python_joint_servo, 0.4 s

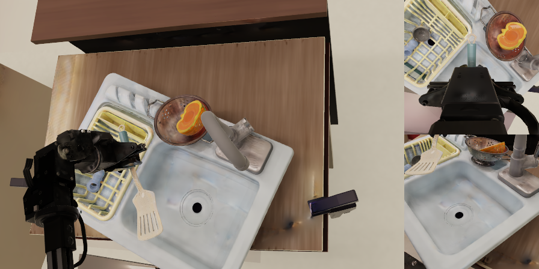R joints 19 -13 21 -8 73 1, 261 60 180, 18 -11 -98, 30 -94 16, 11. Camera 138 -258 779, 24 31 -92, 4 -95 -31
arm.servo_j([0.340, -0.219, 0.361, -0.146, 1.275, 0.023])
arm.gripper.move(0.011)

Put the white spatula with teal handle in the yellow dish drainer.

arm.servo_j([0.454, -0.199, 0.291, -0.242, 1.296, 0.414])
arm.gripper.move(0.000)
